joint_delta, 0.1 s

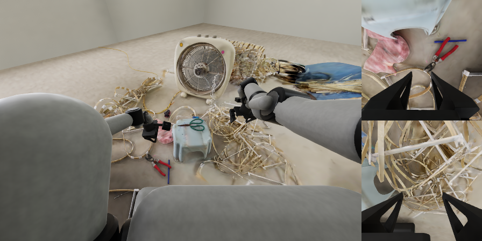R joints -49 -5 28 -29 -48 68 -38, 592 -285 187, 8 0 -100, 3 -100 0, 89. L joints -33 49 -50 -98 -17 28 -64, 494 205 153, 0 -15 -99, -100 1 0, 43. Torso joints 11. Base. Camera 65 60 733, 70 0 -72, 0 -100 0

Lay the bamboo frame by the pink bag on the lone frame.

L517532504506502458517502 B500500500
